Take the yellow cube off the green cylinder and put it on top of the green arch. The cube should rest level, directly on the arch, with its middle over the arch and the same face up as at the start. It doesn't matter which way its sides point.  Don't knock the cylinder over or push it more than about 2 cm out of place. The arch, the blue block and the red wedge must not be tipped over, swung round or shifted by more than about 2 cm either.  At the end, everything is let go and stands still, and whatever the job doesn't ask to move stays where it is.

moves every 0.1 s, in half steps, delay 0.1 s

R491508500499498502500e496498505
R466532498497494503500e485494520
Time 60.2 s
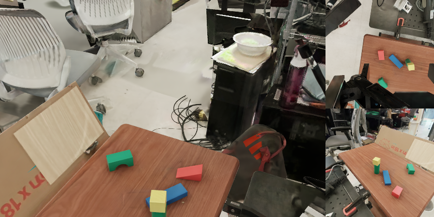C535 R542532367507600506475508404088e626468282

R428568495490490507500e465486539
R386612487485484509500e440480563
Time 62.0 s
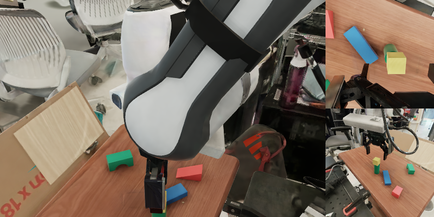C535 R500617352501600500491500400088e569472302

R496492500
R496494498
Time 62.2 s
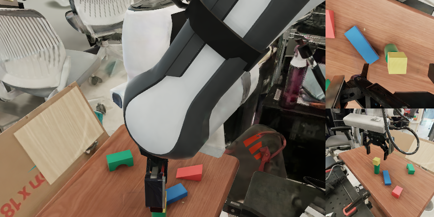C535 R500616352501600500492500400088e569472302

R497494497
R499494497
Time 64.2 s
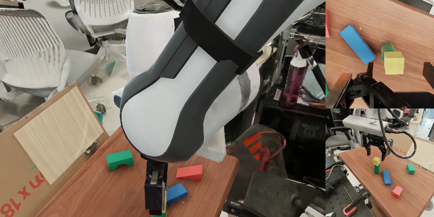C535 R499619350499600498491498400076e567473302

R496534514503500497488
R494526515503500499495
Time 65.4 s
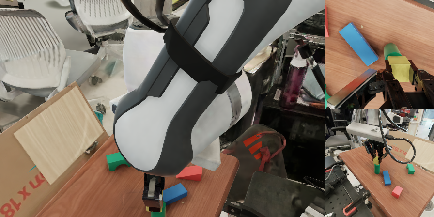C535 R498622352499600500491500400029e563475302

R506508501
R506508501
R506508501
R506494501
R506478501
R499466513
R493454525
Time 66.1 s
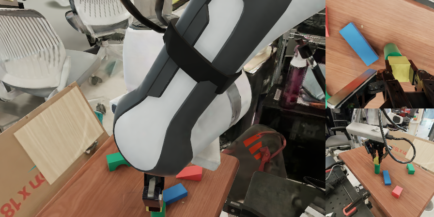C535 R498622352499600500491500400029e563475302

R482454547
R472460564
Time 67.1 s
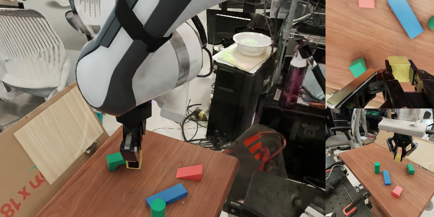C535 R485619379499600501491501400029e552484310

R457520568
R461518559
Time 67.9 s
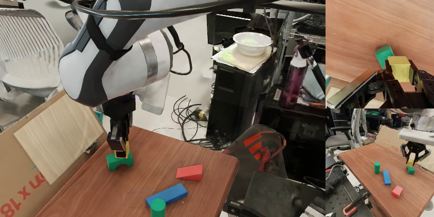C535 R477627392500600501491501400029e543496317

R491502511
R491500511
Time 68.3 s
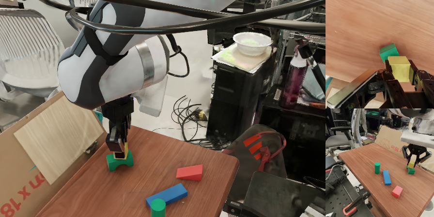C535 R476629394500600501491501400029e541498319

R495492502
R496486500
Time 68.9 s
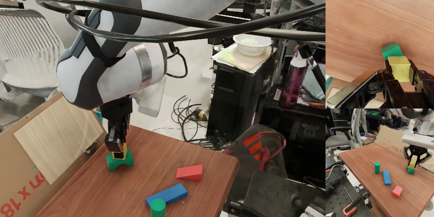C535 R476630394500600501491501400029e541499319

R501488498
R503490499
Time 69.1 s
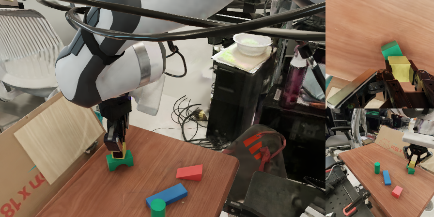C535 R475629394500600500491500400029e541499319

R503492499
R505494498
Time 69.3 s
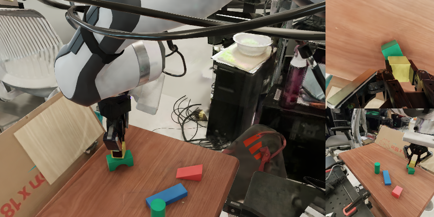C535 R475629394500600500491500400029e541499319

R505494498
R505494498
R505494498
R505496498
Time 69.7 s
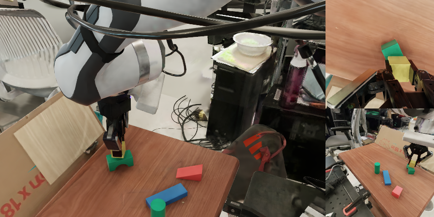C535 R475629394500600500491500400029e541499319

R505498498
R505500498
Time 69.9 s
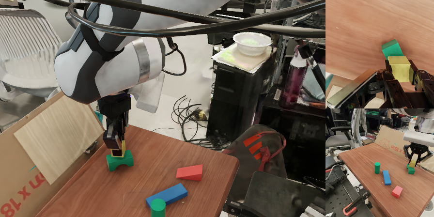C535 R475628395500600500491500400029e541499319

R506502496
R503502497
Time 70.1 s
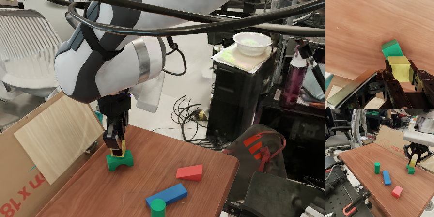C535 R475628394500600500491500400029e541499319

R503500497
hold
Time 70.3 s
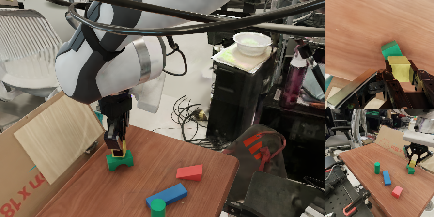C535 R476628394500600499491499400029e541499319

hold
hold
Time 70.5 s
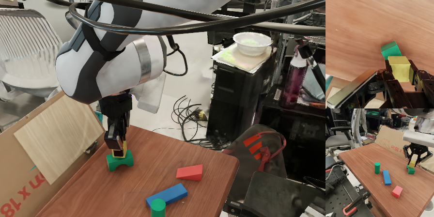C535 R476628394500600499491499400029e541498319

hold
hold
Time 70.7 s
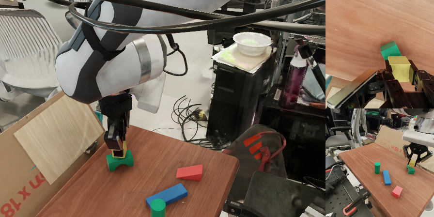C535 R476628394500600499491499400029e541498319

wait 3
R496506505
R491512505
R487516505
R487516505
R488520508
R488526508
R488530508
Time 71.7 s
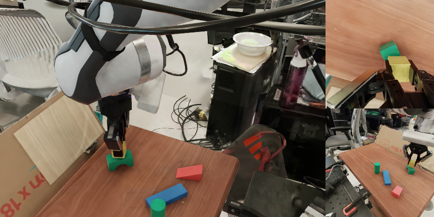C535 R476628394500600499491499400029e541498319

R488532508
R485530509
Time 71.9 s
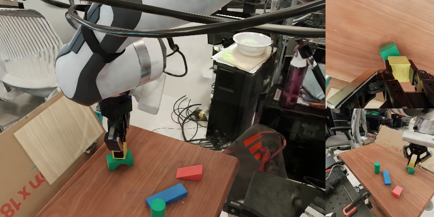C535 R476629394501600499491499400029e541499319

R483530508
R483526508
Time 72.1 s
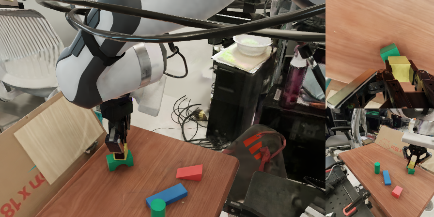C535 R476630394501600500491500400029e541499319

R482528507
R483526508
R483526508
R483526508
R483526508
R500500500
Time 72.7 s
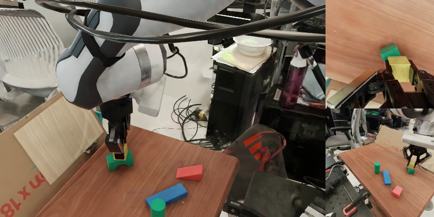C535 R476630394501600500491500400029e541499319

hold
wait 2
R500500500500500500525
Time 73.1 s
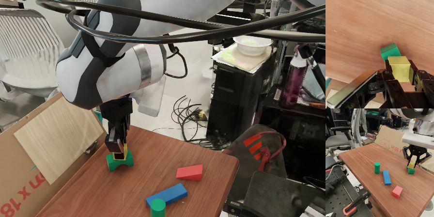C535 R476630394501600500491500400029e541499319

R501500498500500500525
R501500498500500500525
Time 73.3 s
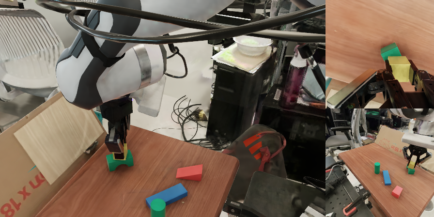C535 R476630394501600500491500400036e541499319

R501500498500500500517
R498498499500500500507
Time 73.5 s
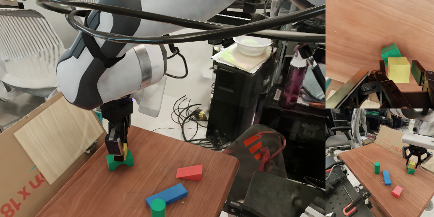C535 R476631394501600500491500400054e541499319

hold
hold
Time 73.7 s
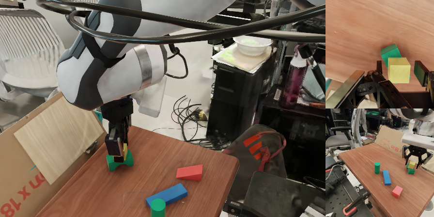C535 R476630394500600500491500400053e541499319

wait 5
R500484500500500500504
R500468500
R500438500498500499522
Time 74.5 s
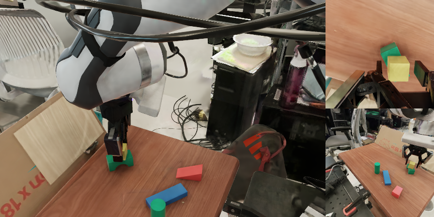C535 R476630394500600500491500400055e541499319

R505414498499500497518
R509396495497502497529
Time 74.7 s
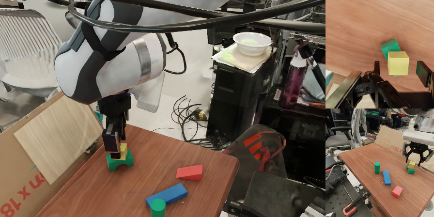C535 R475625394499600501493501400069e543496318

R513386495497504497520
R514418493497504497511
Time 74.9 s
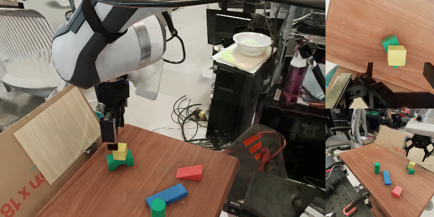C535 R474616395499600501493501400087e545493317

R515454491498504495500
R517486492498504495500
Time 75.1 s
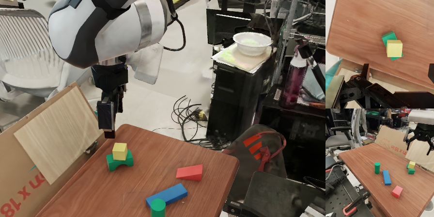C535 R474610395498600500493500400089e548490316

R518506493499506493500
R518510495499506493500
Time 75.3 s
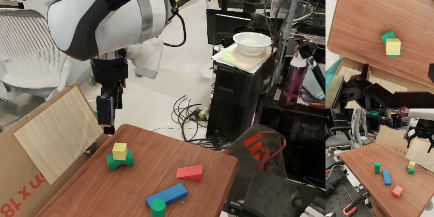C535 R474609394498600500493500400089e548490316

R515508496501504494500
R510504498501504494500
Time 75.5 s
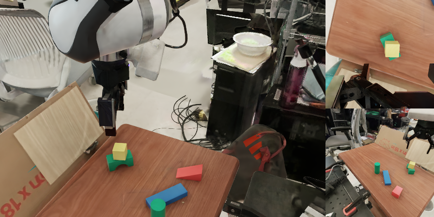C535 R475610394499600500492500400089e548489316

R504502500
hold
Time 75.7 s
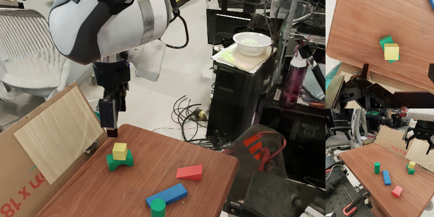C535 R476610393501600500491500400089e548489315

R500500504
R498502505
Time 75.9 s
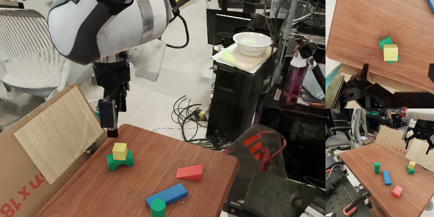C535 R476610393501600500491500400089e548489315

R498502505
R496502505
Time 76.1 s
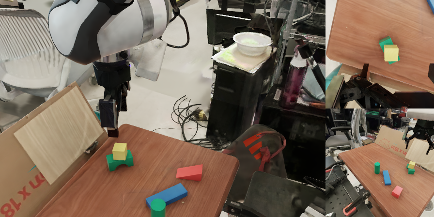C535 R477610393501600500491500400089e548489315

R497502503
R496500505
R494500504
R494500504
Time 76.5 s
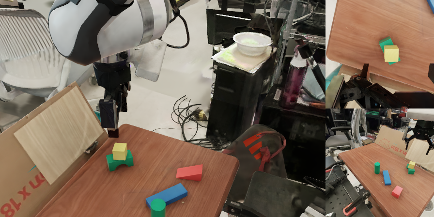C535 R476610393501600500491500400089e548490315

R497500503
hold
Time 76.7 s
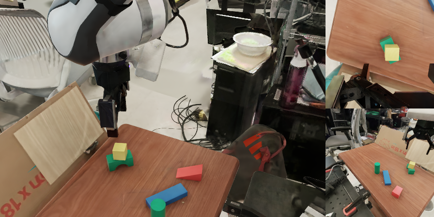C535 R476610394501600500491500400089e547490315

hold
hold
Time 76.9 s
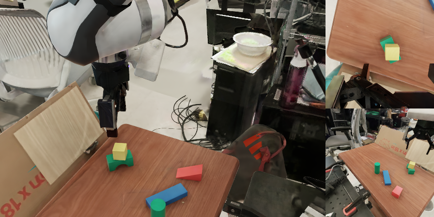C535 R476610394501600500491500400089e547490315

hold
hold
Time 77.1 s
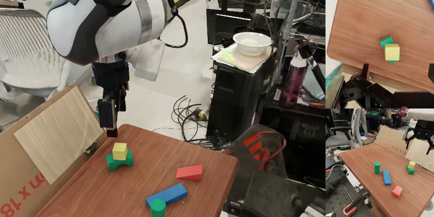C535 R476610394501600500491500400089e547490315

hold
hold
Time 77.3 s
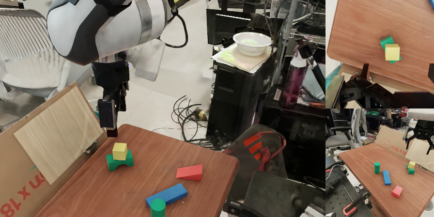C535 R476610394501600500491500400089e547490315

hold
hold
